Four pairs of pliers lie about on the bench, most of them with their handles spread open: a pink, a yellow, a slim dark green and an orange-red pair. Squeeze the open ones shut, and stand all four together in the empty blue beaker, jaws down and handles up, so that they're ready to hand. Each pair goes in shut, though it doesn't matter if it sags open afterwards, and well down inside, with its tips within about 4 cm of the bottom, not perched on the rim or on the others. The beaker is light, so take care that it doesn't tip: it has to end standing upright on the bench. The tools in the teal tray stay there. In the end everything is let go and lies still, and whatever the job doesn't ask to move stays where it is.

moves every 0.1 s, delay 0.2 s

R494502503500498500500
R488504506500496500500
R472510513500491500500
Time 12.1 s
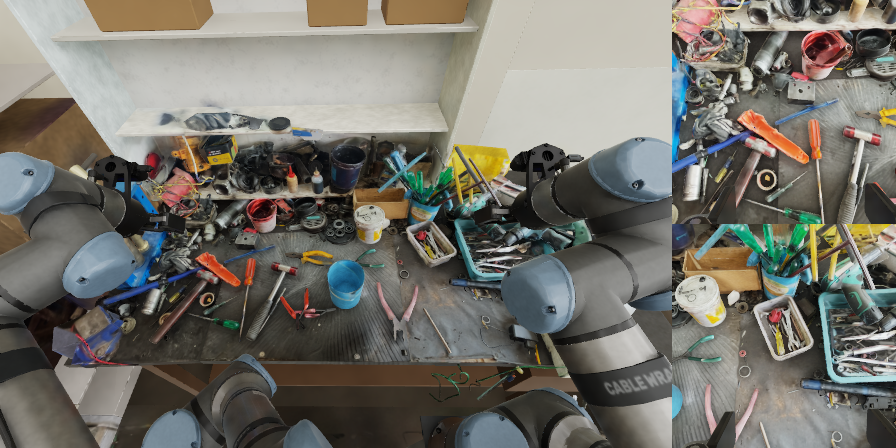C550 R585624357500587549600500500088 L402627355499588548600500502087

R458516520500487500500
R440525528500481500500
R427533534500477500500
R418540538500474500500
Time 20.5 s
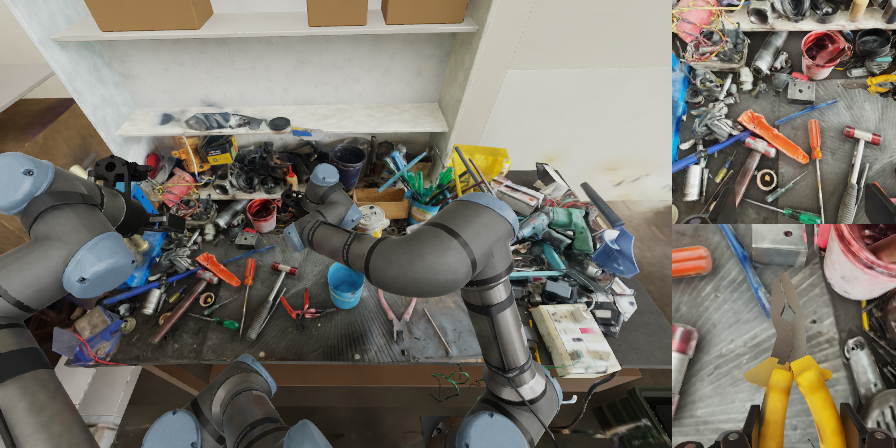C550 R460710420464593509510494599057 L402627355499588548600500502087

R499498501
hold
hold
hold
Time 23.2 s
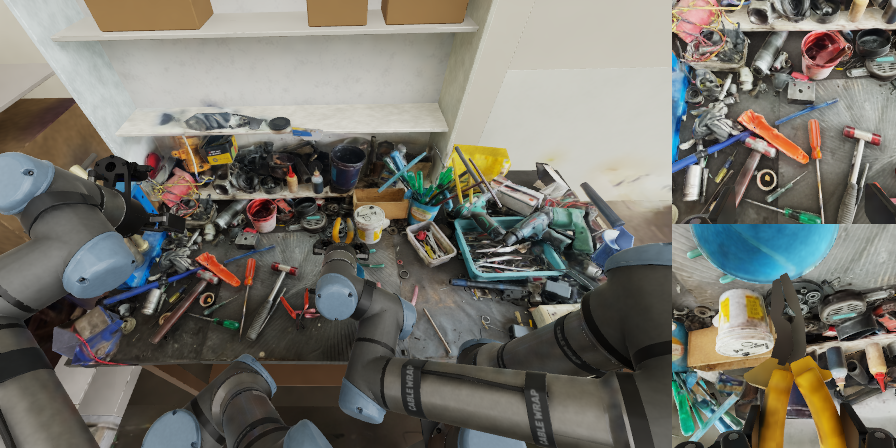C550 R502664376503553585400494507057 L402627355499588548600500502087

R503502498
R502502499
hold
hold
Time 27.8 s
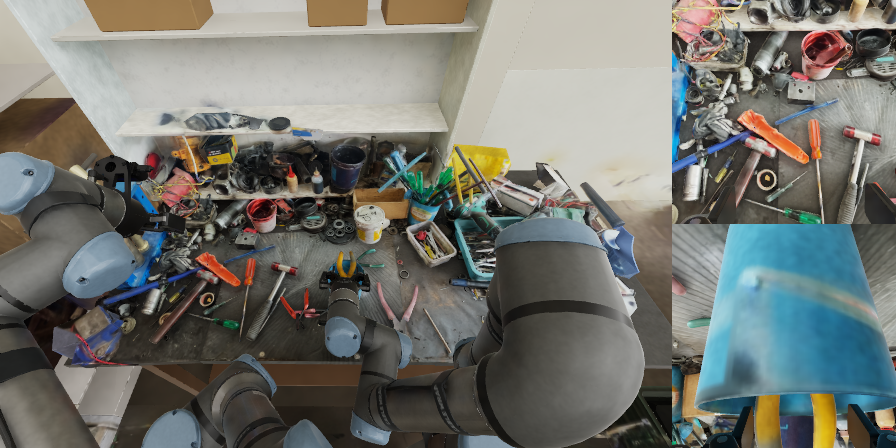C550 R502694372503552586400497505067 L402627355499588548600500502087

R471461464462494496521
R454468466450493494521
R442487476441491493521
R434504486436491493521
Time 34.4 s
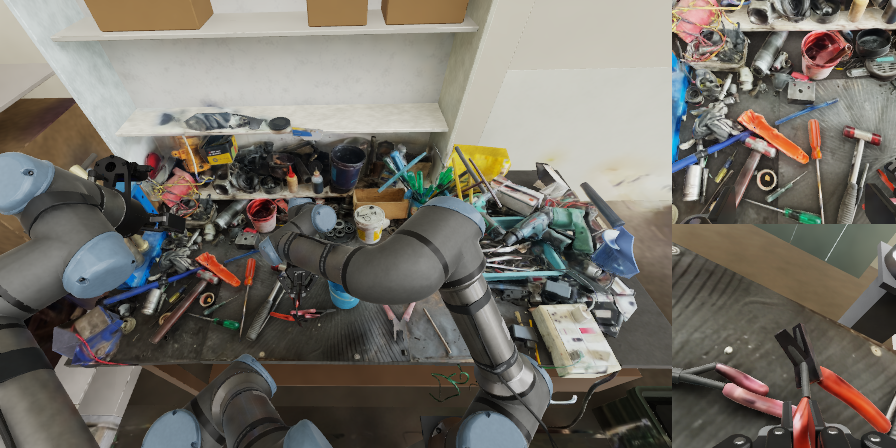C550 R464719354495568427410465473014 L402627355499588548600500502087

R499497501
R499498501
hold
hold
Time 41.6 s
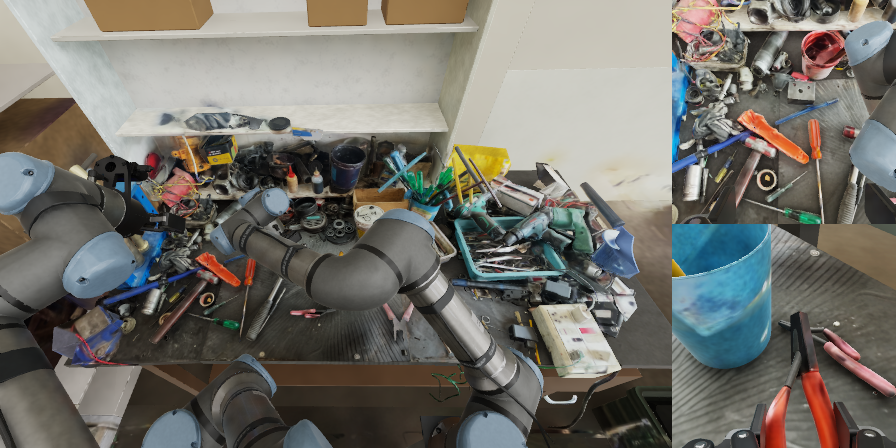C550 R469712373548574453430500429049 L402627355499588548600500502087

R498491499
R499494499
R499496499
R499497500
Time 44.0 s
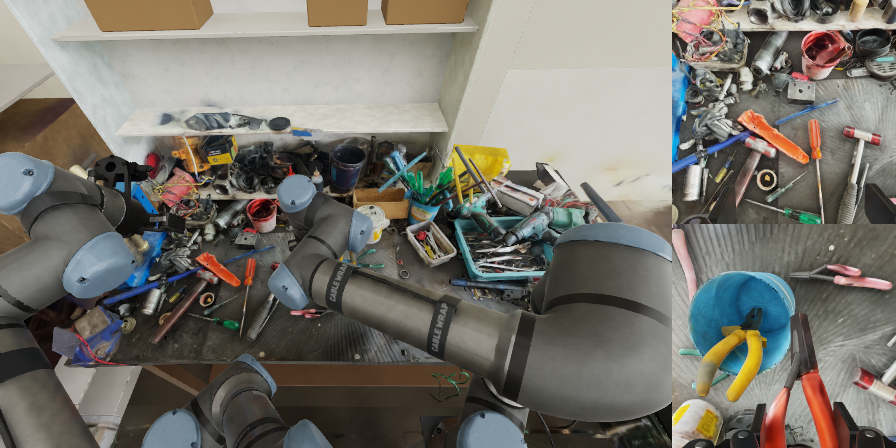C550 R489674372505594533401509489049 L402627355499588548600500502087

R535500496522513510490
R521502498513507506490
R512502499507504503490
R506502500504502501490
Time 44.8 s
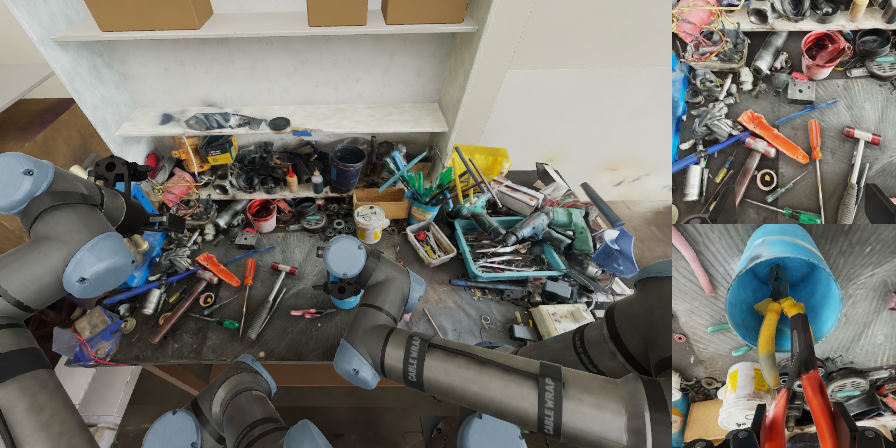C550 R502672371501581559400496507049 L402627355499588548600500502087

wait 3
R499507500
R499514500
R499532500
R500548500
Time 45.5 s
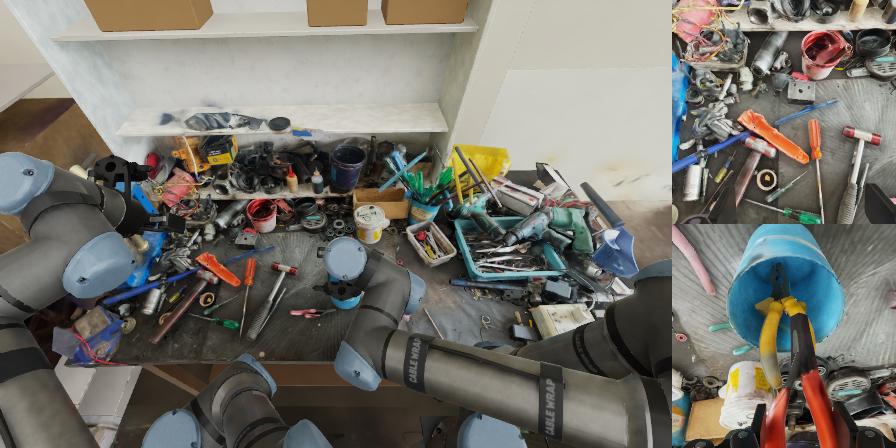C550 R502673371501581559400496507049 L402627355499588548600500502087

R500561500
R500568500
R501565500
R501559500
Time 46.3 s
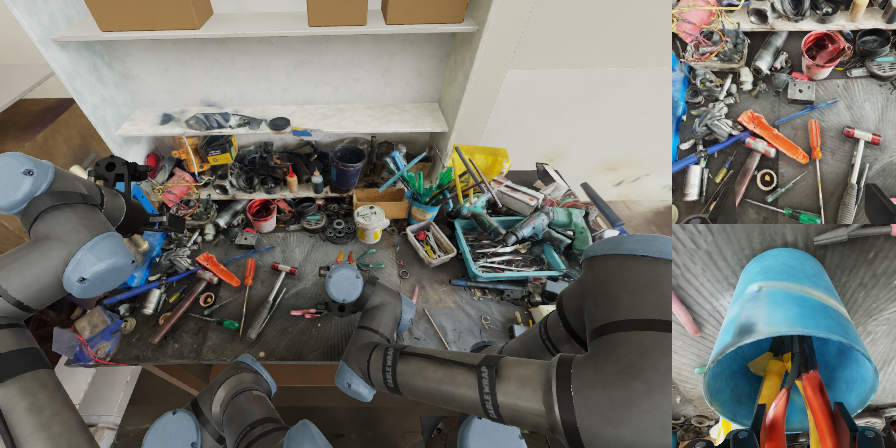C550 R502698371501581559400496507049 L402627355499588548600500502087

R501515500
R500509500
R500505500
R500503500
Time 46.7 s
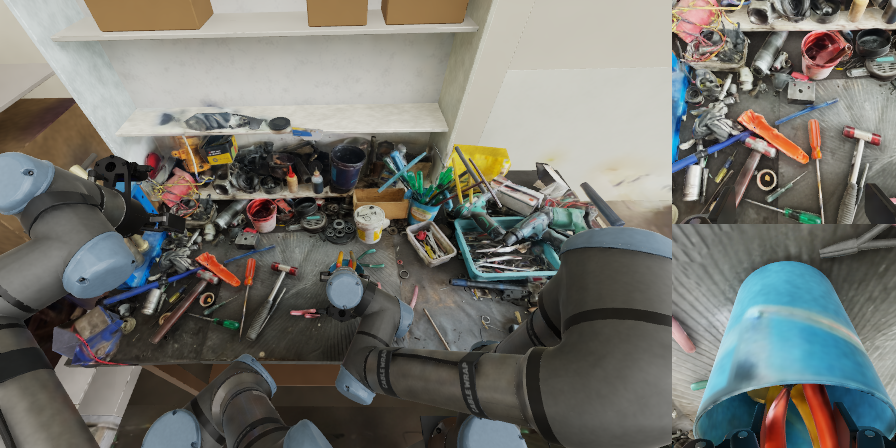C550 R502703371501581559400496507049 L402627355499588548600500502087

hold
hold
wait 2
R500500500499500500514
R500500500500500500509
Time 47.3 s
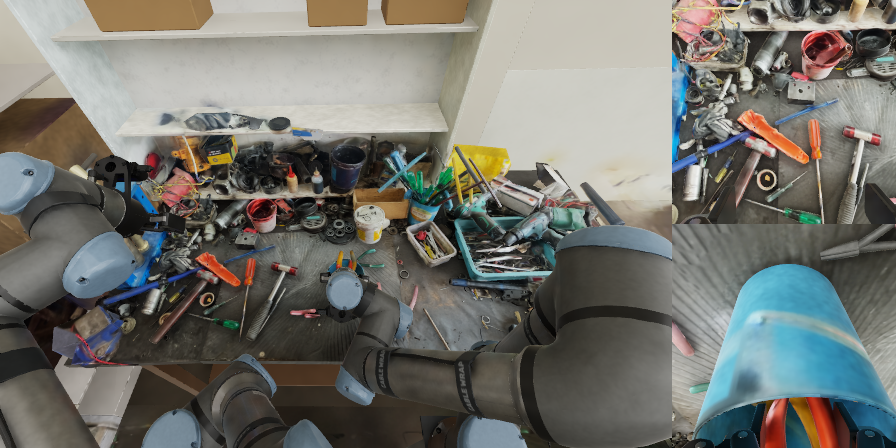C550 R502704371501581559400496507049 L402627355499588548600500502087

R500500500500500500509
R500499500500500500509
R500499500500500500509
hold
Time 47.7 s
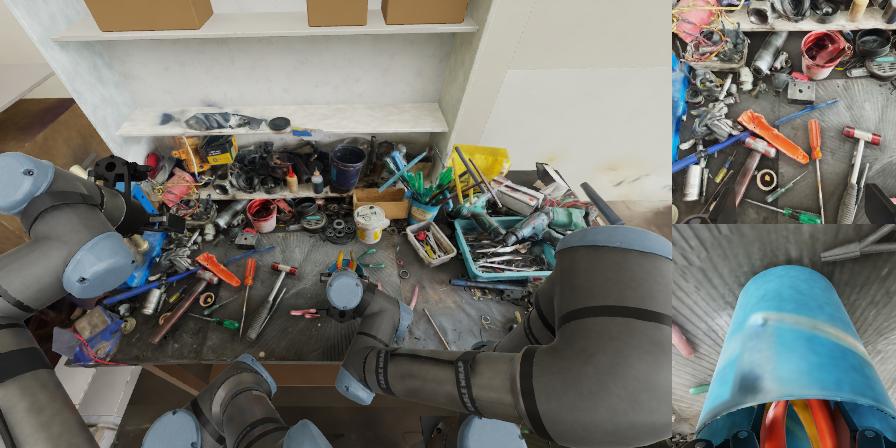C550 R502704371501581559400496507060 L402627355499588548600500502087

hold
hold
hold
hold
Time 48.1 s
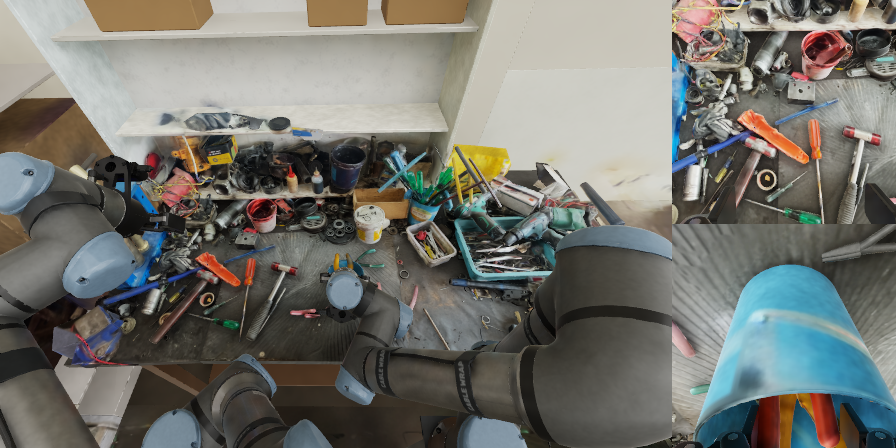C550 R502704371501581559400496507058 L402627355499588548600500502087

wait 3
R500497499
R500494497
R500480491
R500466486
R500445478496503503500
R501427472493507507500
R504414471486514512500
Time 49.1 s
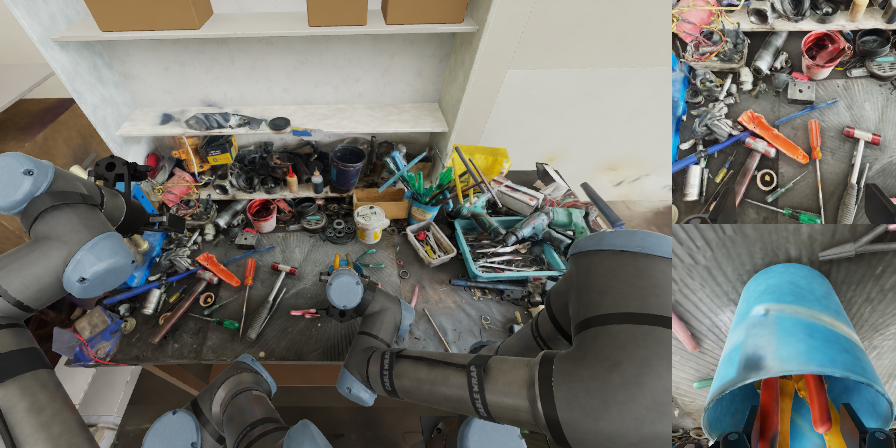C550 R502698369501581559400496507058 L402627355499588548600500502087

R508406472481519517500
R519413491475525522500
R530422511472528525500
R537454534469531528500
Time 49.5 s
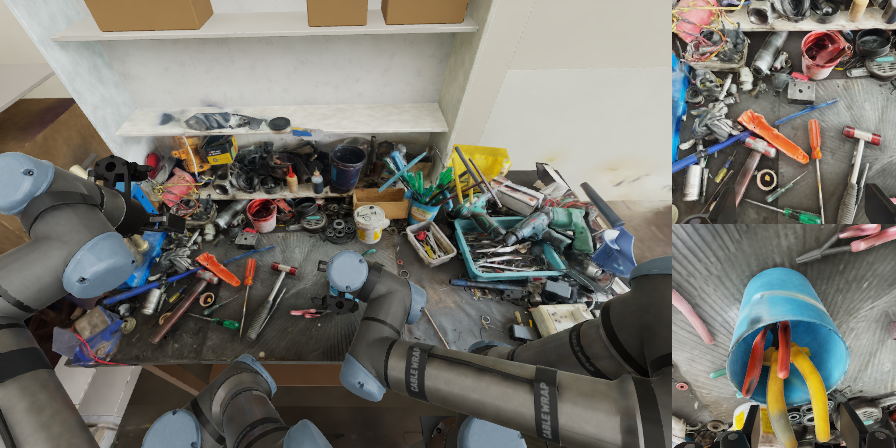C550 R503678363498588548403487520058 L402627355499588548600500502087

R540483552467533529500
R538515561466534531500
R535538566465535531500
R529556564465536532500
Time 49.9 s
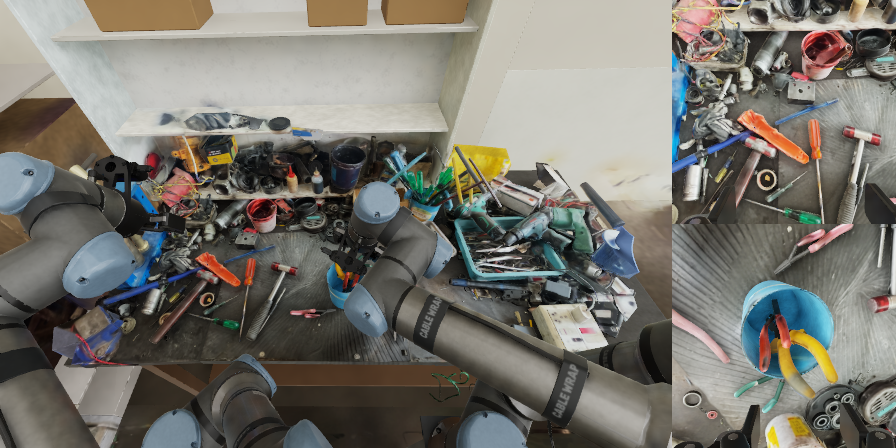C550 R511668371487596525416476549058 L402627355499588548600500502087

R525567561465536532500
R519578554466535531500
R515585548467535531500
R509591539468533529500
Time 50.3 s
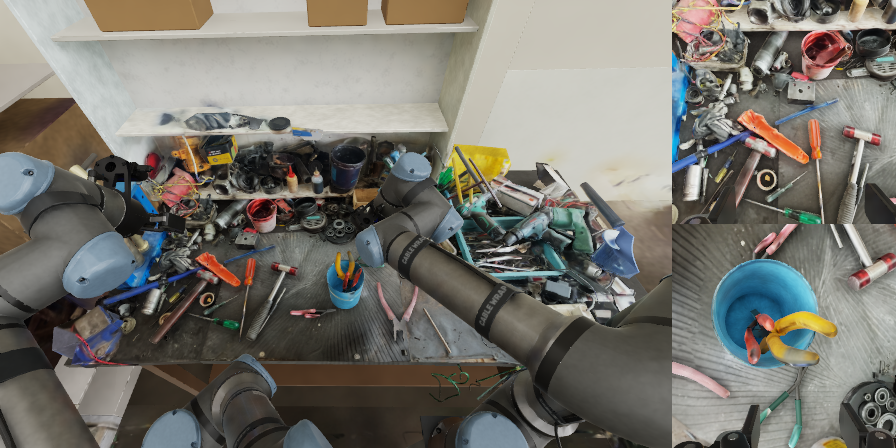C550 R517681386467594503442477578058 L402627355499588548600500502087

R505596532469531528500
R501587522474526523500
R498577514479521519500
R498559506485515513500
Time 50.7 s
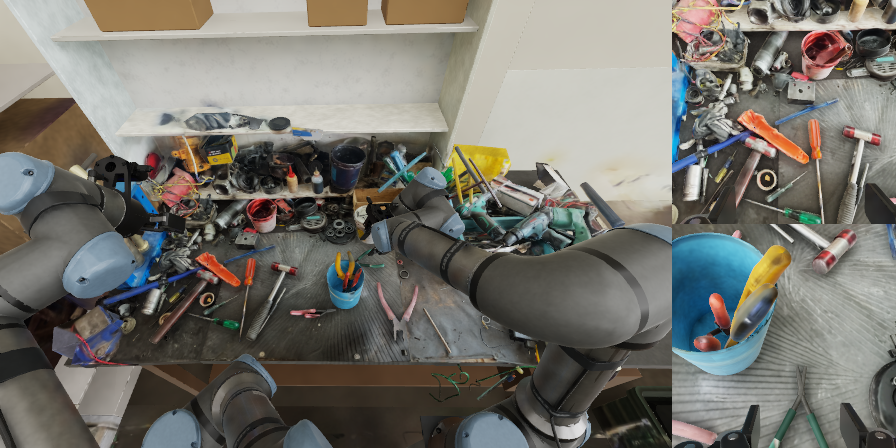C550 R519703395444583491470489595058 L402627355499588548600500502087

R498544502490510509500
R498528500494506505500
R499517499496503503500
R500510499498502501500
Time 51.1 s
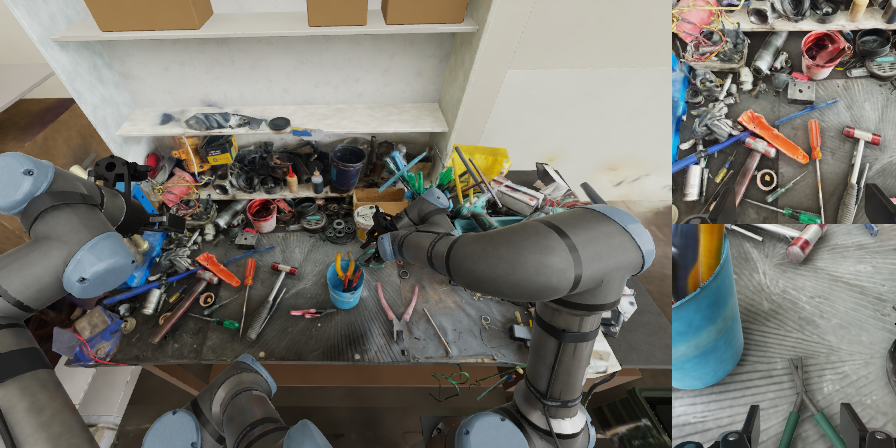C550 R518716397435575489482498598058 L402627355499588548600500502087

R500506499
R500504499
R500503499
R500503499
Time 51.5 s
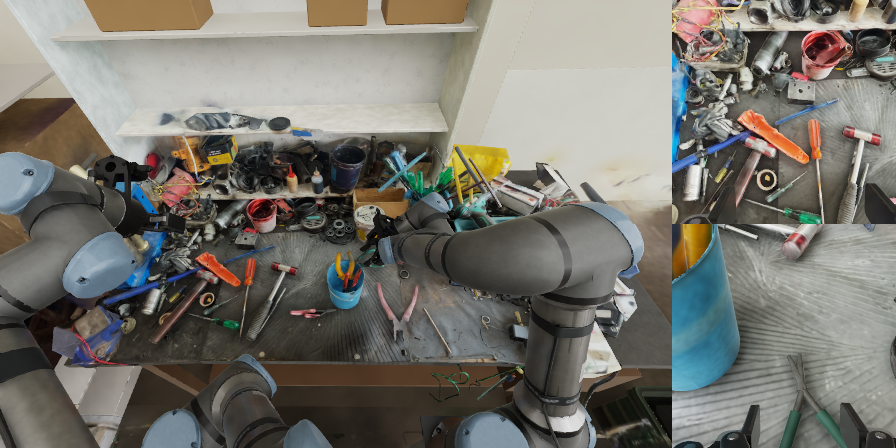C550 R518718397434574489483499599058 L402627355499588548600500502087

R500502499
hold
hold
hold
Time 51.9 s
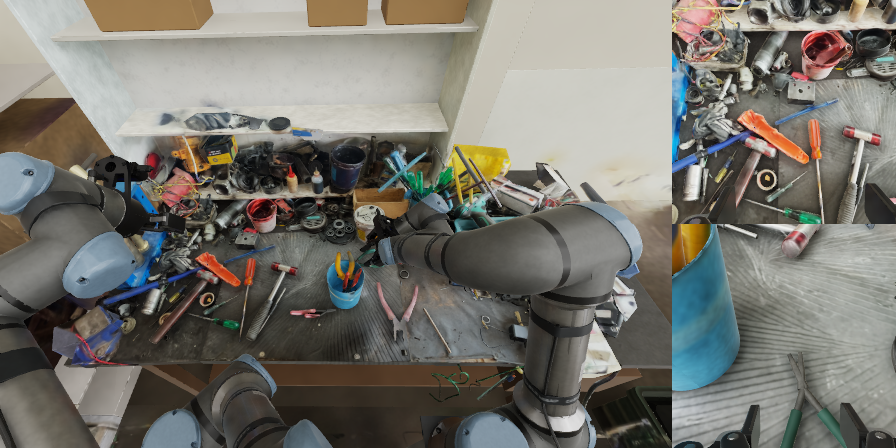C550 R518719397434574489484500599058 L402627355499588548600500502087

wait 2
R497501502
R493502503500501501500
R488508506499503503500
R484514509499505504500
R485519508499504504500
R488523507500503503500
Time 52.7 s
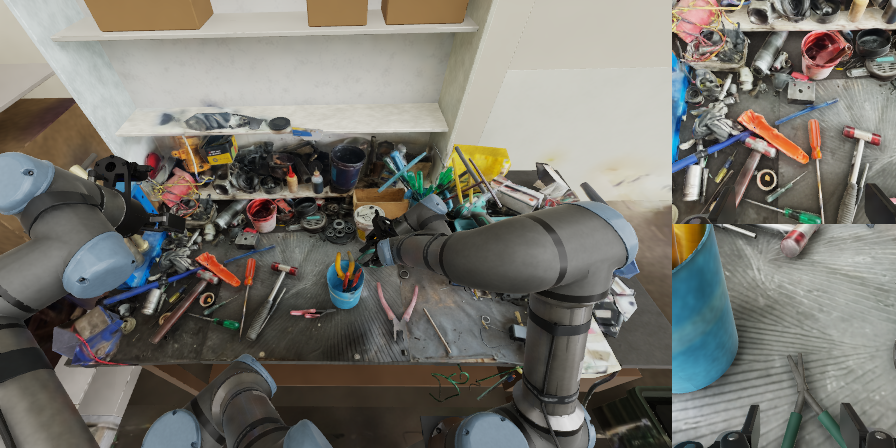C550 R516720398433574490485500599058 L402627355499588548600500502087

R492521504
R495518502
R500512501
R504508501
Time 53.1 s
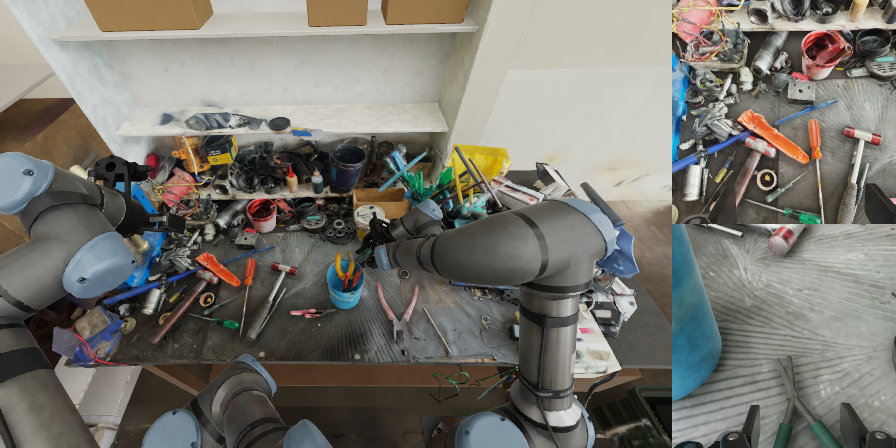C550 R514725399431572491487500599058 L402627355499588548600500502087

R506503500500501500493
R507500500500501500493
R506499498500500500479
R505499497500500500479
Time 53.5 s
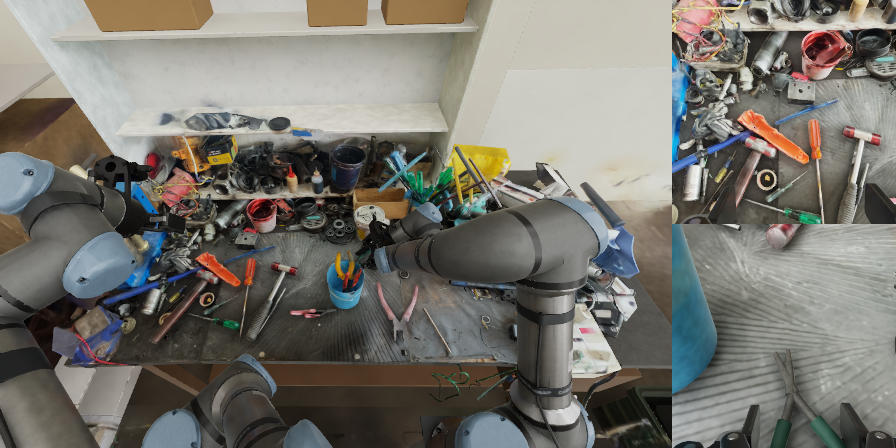C550 R514727399431572491488500599058 L402627355499588548600500502087

R504498496500500500482
R503498496500500500484
R504499497500500500525
R506499499500500501529
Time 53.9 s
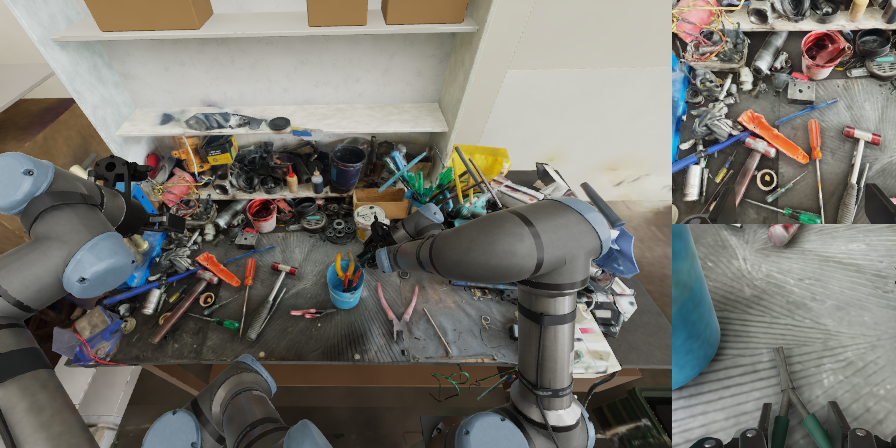C550 R515727398431572491488500599037 L402627355499588548600500502087

R514500502500500501530
R521501504500500501531
R522501505500500500519
R521500506
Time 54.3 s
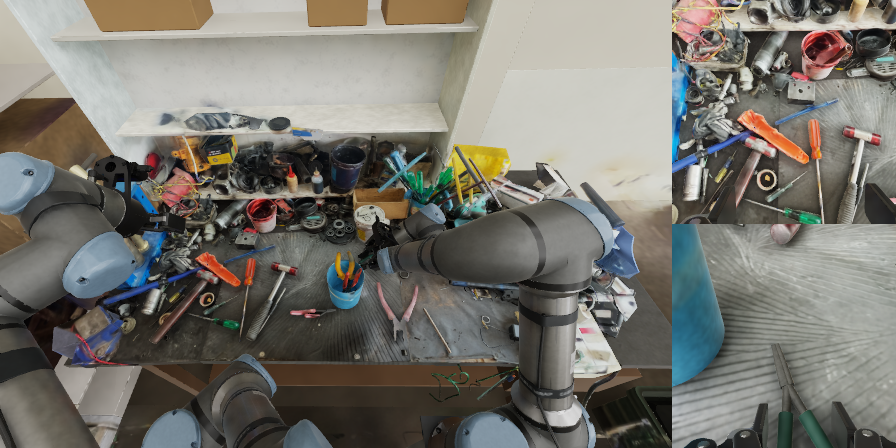C550 R517727398431572491488500599062 L402627355499588548600500502087

R516499504500500500491
R511498502500500500491
R507498501500500500460
R503498500500500500460
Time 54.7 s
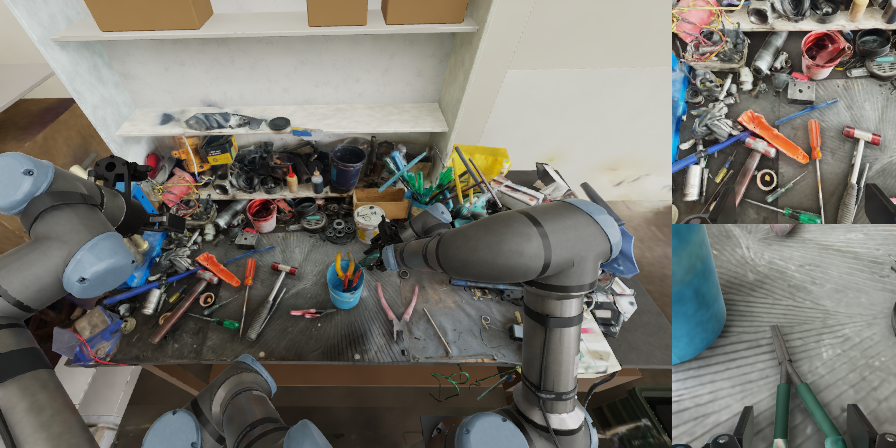C550 R522728399431572491488500599066 L402627355499588548600500502087

R502497500501500500460
R501497500501500500460
R501497500501500500460
R500498501501500500460
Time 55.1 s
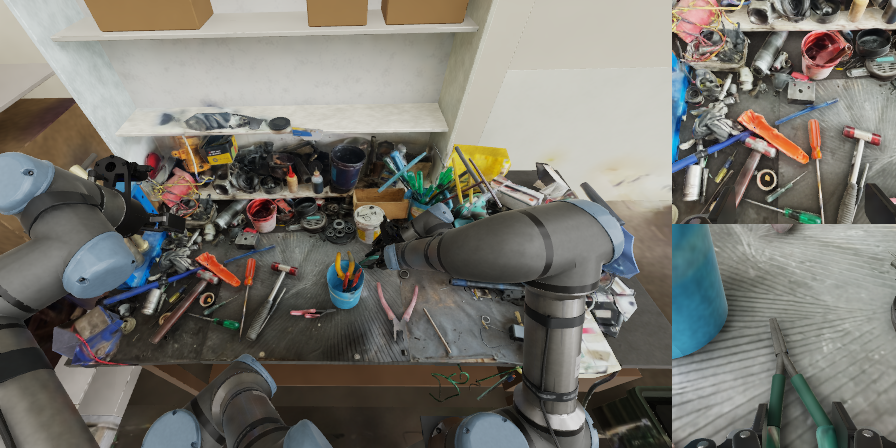C550 R523728399431572491488501599047 L402627355499588548600500502087

R500498501500500501460
hold
hold
hold
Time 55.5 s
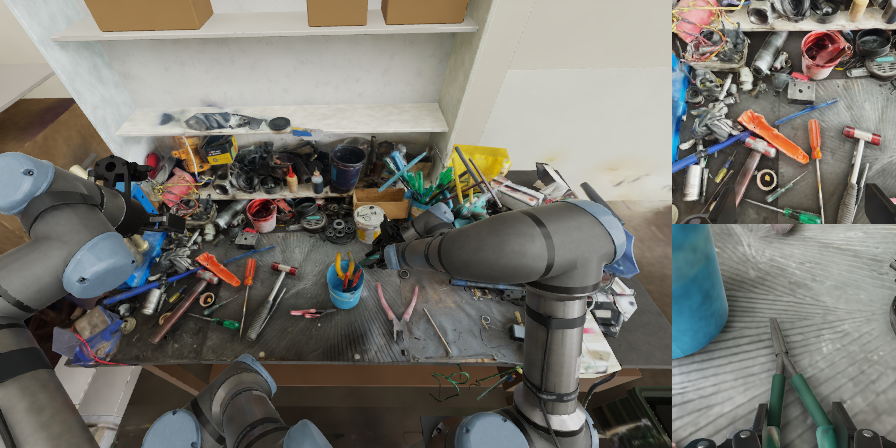C550 R523727399431572491488500599047 L402627355499588548600500502087

hold
hold
hold
R500502499
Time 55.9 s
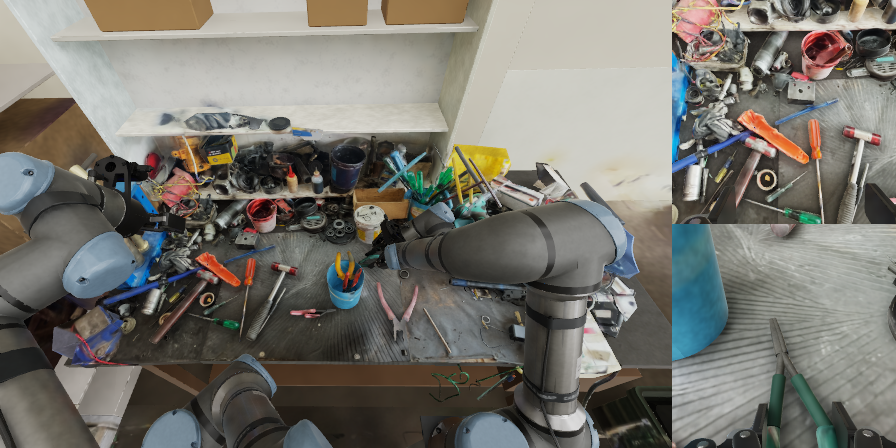C550 R523727399431571491488500599047 L402627355499588548600500502087

R500502499
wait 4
R501491499
R502482499
R504462496
R506444494
R507442494
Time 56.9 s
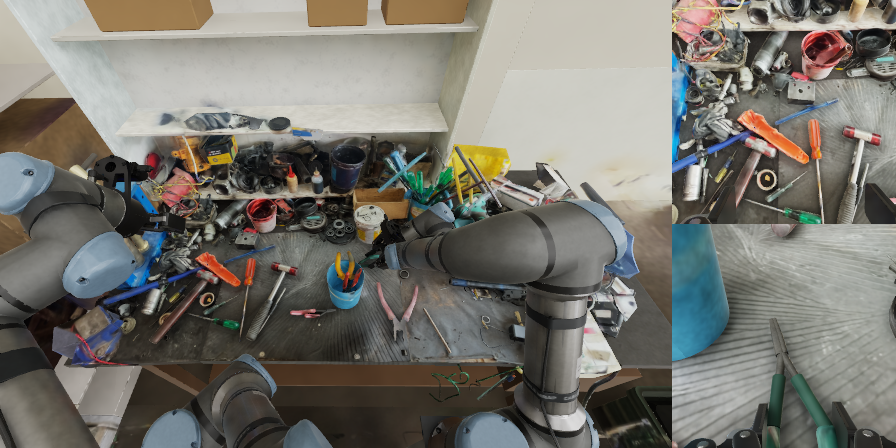C550 R523725399431572491488501599047 L402627355499588548600500502087

R508445494
R506460495
R504473498
R502484499
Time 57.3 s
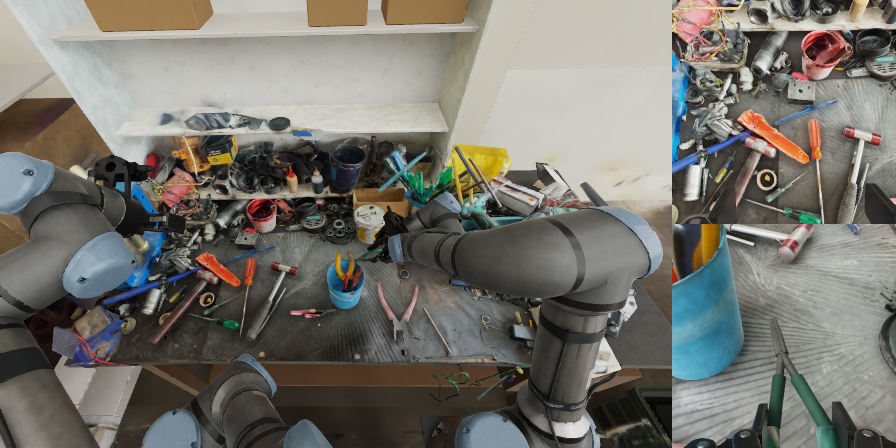C550 R525712397431572491488501599047 L402627355499588548600500502087

R501490500
R501494501
R501495501
R500497501
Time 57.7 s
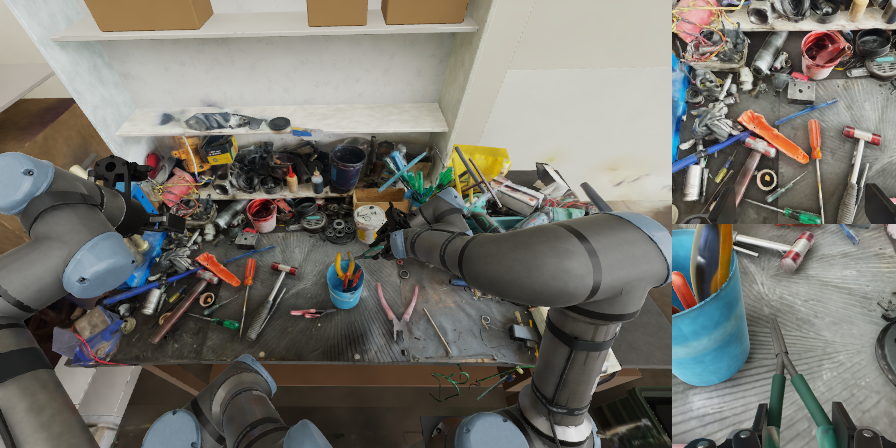C550 R525709397431572491488501599047 L402627355499588548600500502087

R500498501
hold
hold
hold
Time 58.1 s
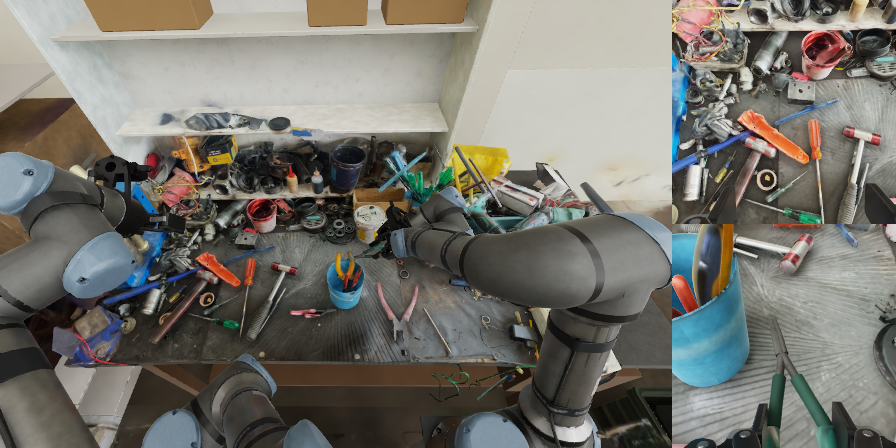C550 R525708397431572491488500599047 L402627355499588548600500502087

hold
R495496500501500499490
R490490499
R477476499505498492490
R466464499508496485490
R453449499514493474490
R444438499518490466490
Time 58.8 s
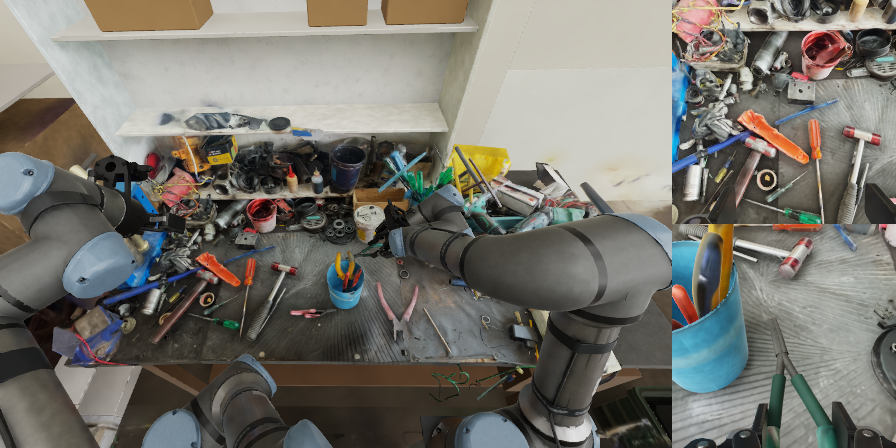C550 R522705397433574492487498599047 L402627355499588548600500502087

R439429498522487459490
R437424497525486454490
R440421488528485451490
R444419480529484449490
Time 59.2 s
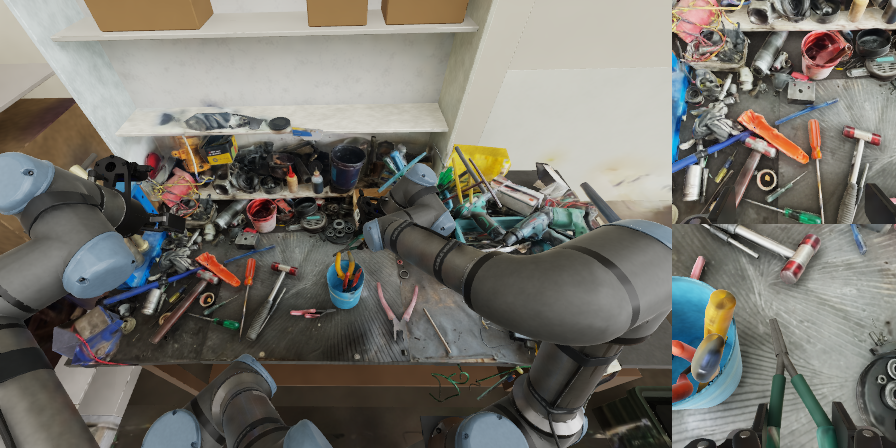C550 R508691396458591500476489596047 L402627355499588548600500502087

R459430457529484450490
R473440438529484450490
R490459427526485456490
R503475422523487461490
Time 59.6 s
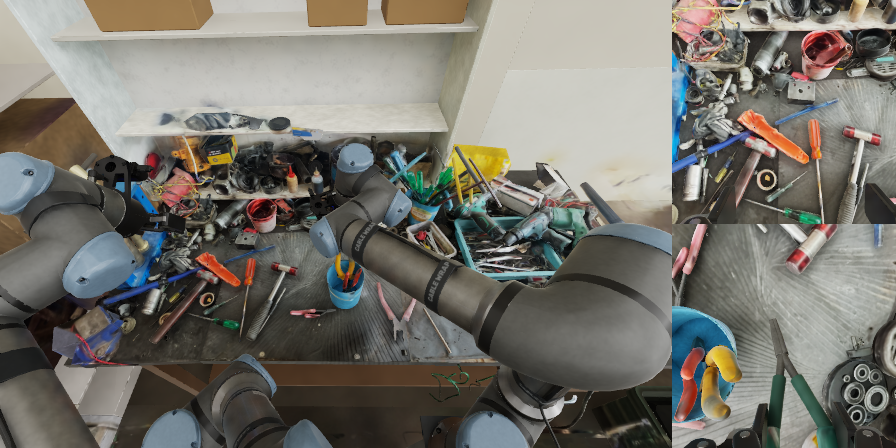C550 R496674389497598519457481588047 L402627355499588548600500502087

R510488434518490470490
R512496447513492478490
R509499465509495487490
R506501479505497492490
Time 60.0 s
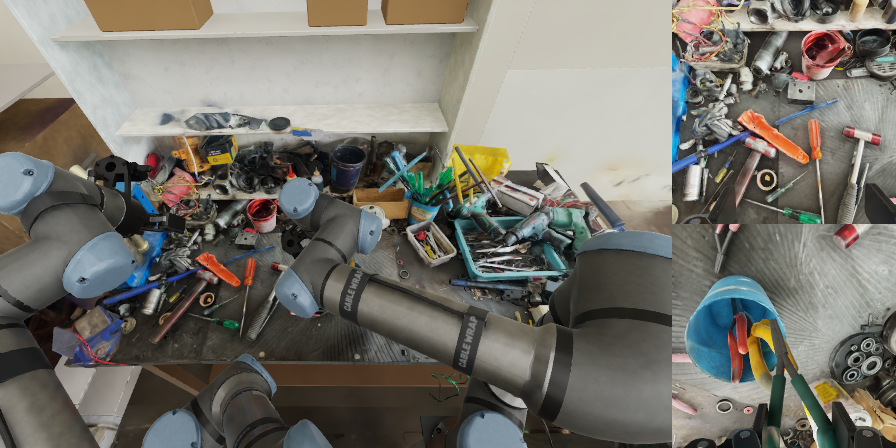C550 R496668372523590538442481580047 L402627355499588548600500502087

R504501489503499496490
R502501495
R501501498
hold
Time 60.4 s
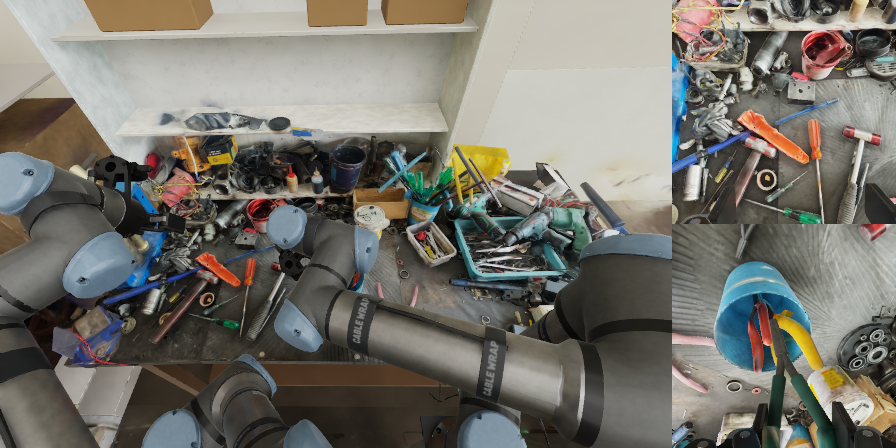C550 R498668367528586542439482577047 L402627355499588548600500502087

hold
hold
hold
hold
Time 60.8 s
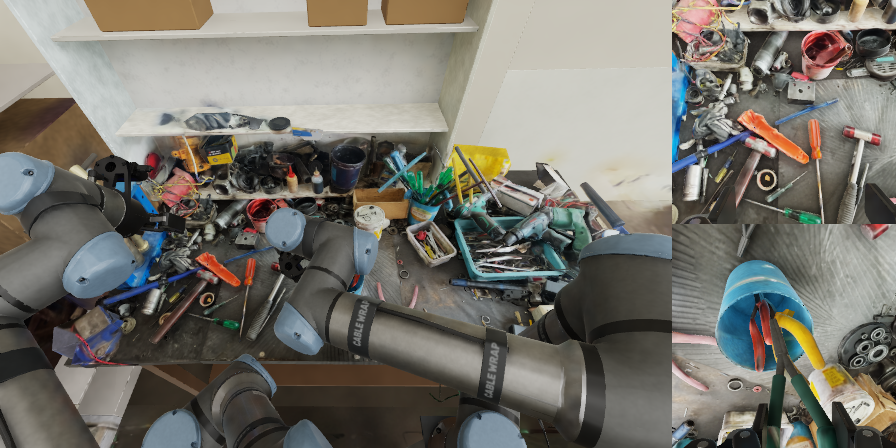C550 R498668367528586542439482577047 L402627355499588548600500502087

hold
R500506500
R500511500
R500526500
R500539500
R500552500
R500561499
R500562499
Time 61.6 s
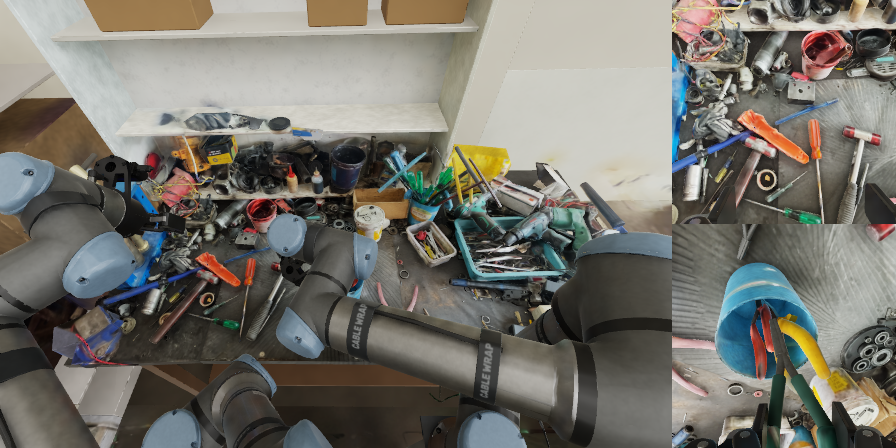C550 R498674367528586542439482577047 L402627355499588548600500502087

R500561499
R500553499
R500546500
R499537500
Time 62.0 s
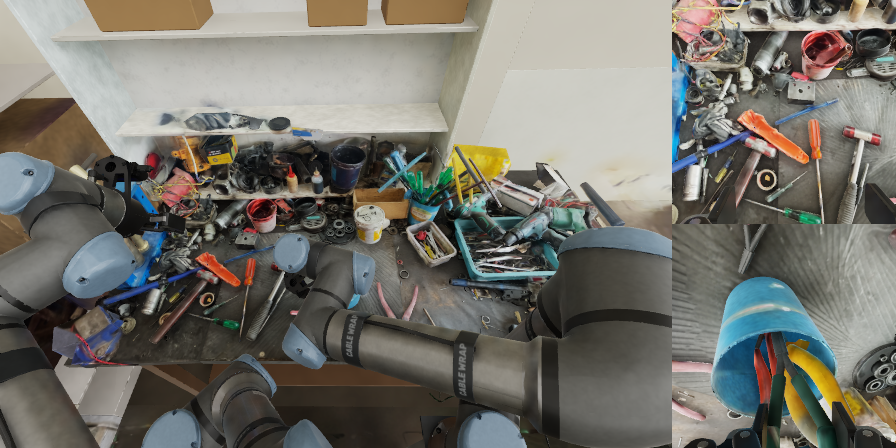C550 R498689367528586542439482577047 L402627355499588548600500502087

R499531500
R499523500
R500518500
R500511500
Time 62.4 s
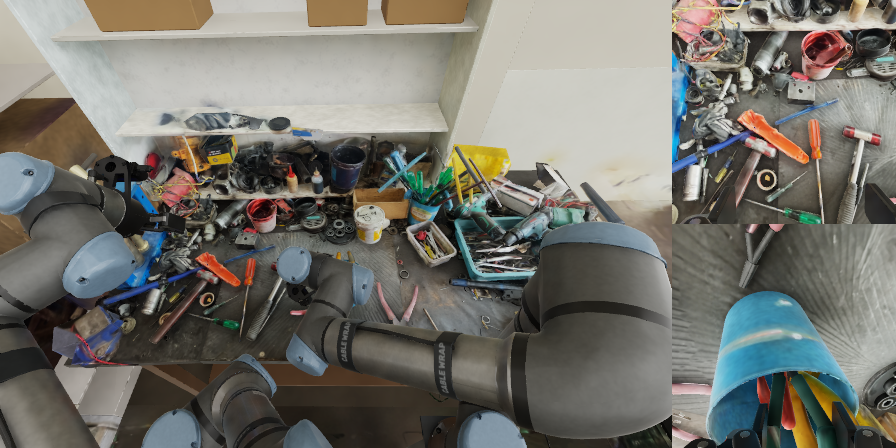C550 R498697367528586542439482577047 L402627355499588548600500502087

R500507500
R500504500
R500502500
R499501500
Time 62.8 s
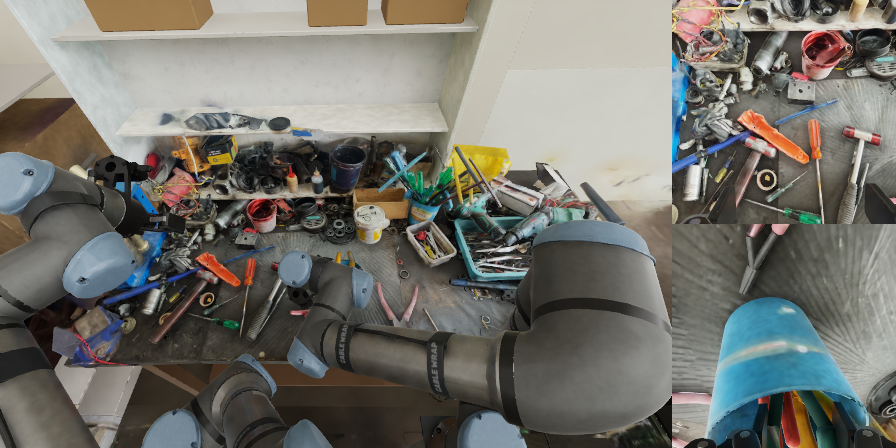C550 R498700367528586542439482577047 L402627355499588548600500502087

R499501500
hold
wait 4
R500499500500500500514
R500499500500500500509
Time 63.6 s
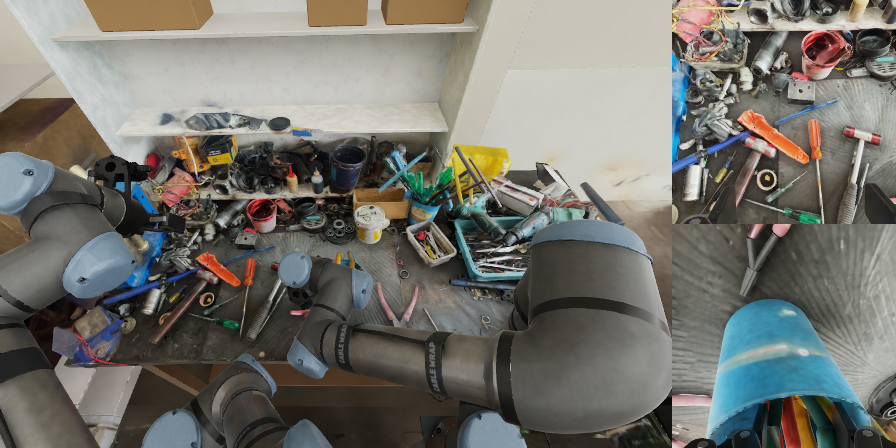C550 R498700366528586542439482577047 L402627355499588548600500502087

R500499500500500500509
R500499500500500500509
R500499500500500500508
R500500500
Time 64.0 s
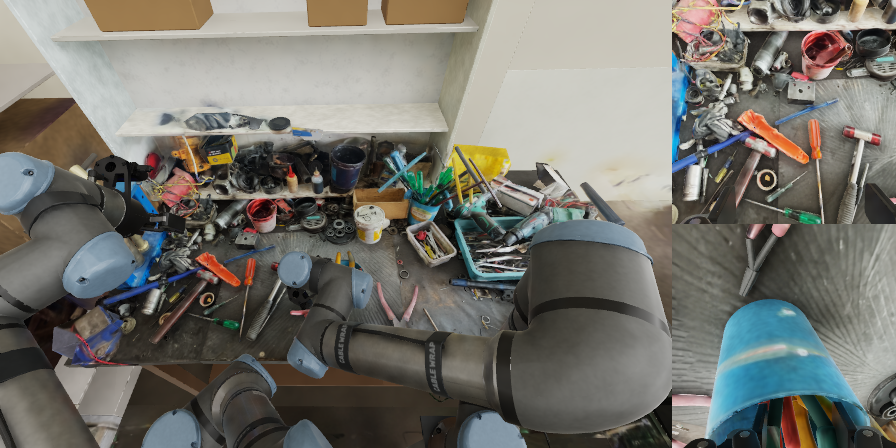C550 R498700366528586542439482577058 L402627355499588548600500502087

hold
hold
hold
R500496499
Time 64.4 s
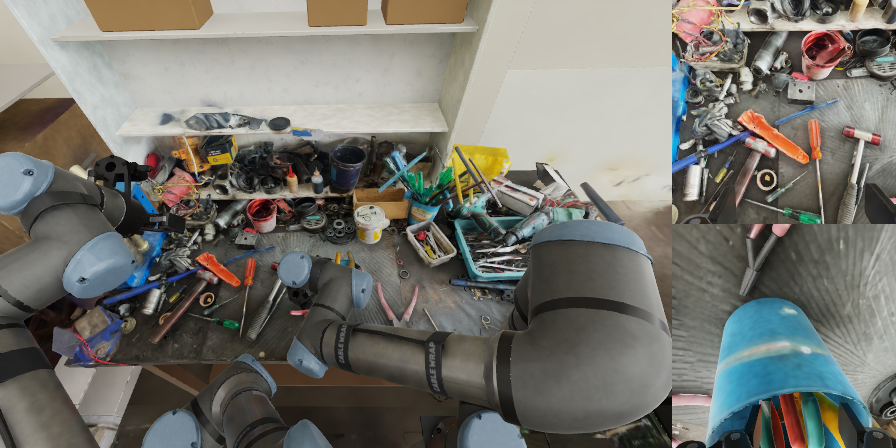C550 R498700366528586542439482577056 L402627355499588548600500502087

R499492497
R496477493
R493463488
R498442480492495503500
R502426473484489507500
R527435468474483511532
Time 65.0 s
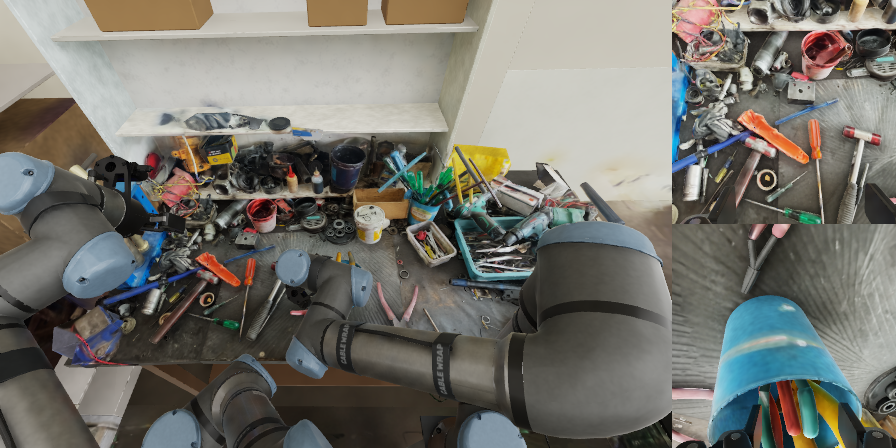C550 R497694365528586542439482577056 L402627355499588548600500502087

R550449466466478514532
R569479469459473517532
R579504472455471520532
R581527477453469522520
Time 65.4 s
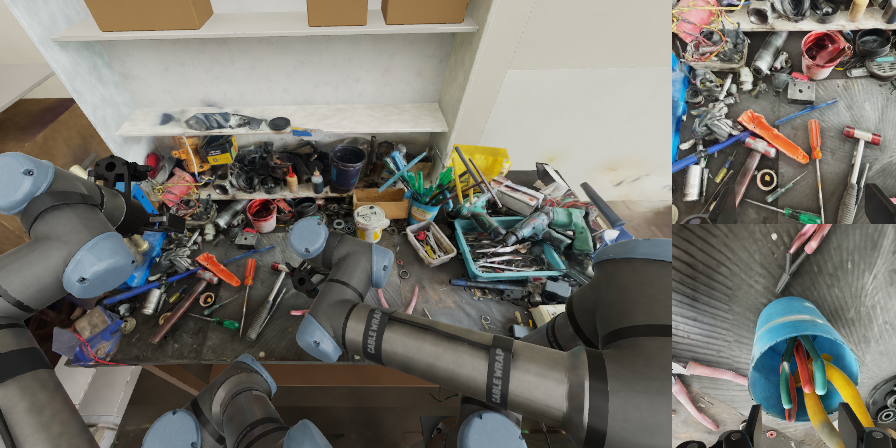C550 R502681359518595527431492572062 L402627355499588548600500502087

R580542480451468523505
R575555483451468523500
R571564485451468523500
R563573488452470523500
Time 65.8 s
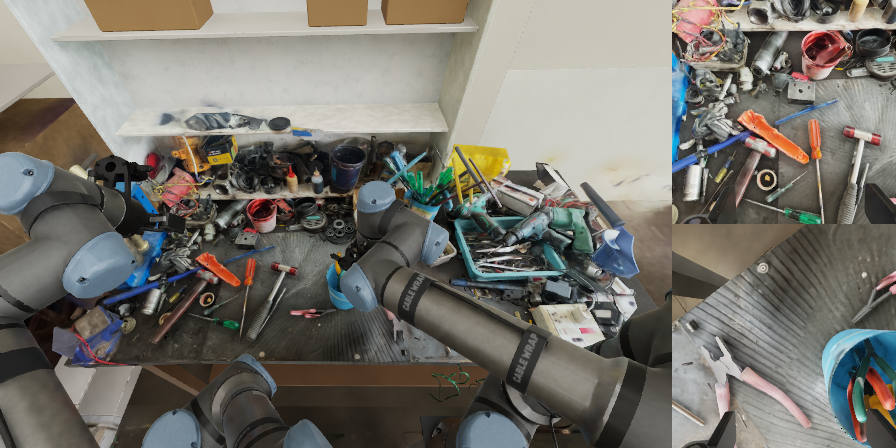C550 R524687353499599485413507550087 L402627355499588548600500502087

R557580490453471522500
R543578492460476519500
R532574494467481516500
R520558496476487512500
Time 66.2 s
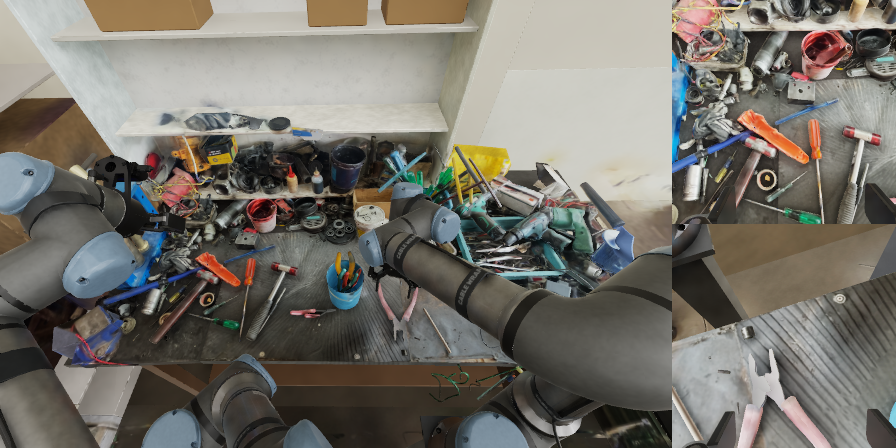C550 R539704350493584446403506523087 L402627355499588548600500502087

R512544497483491508500
R506528498490495505500
R503516498494497502500
R502509499497498501500
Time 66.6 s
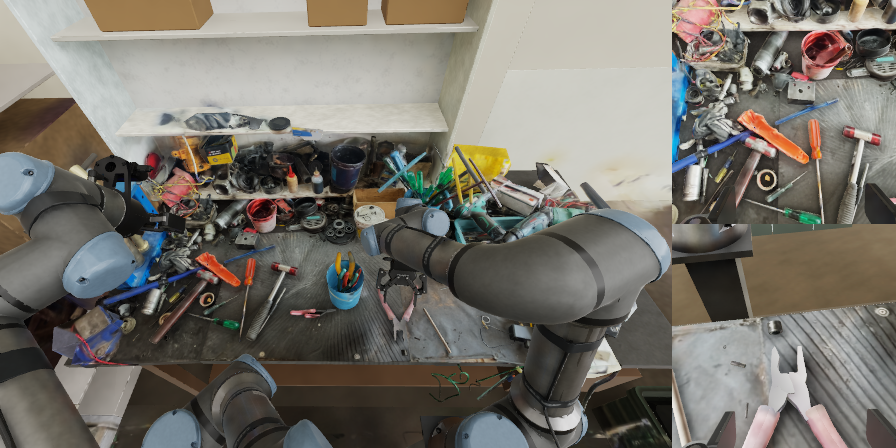C550 R544718350493571430401500511088 L402627355499588548600500502087

R501505499
R501503499
R501502499
hold
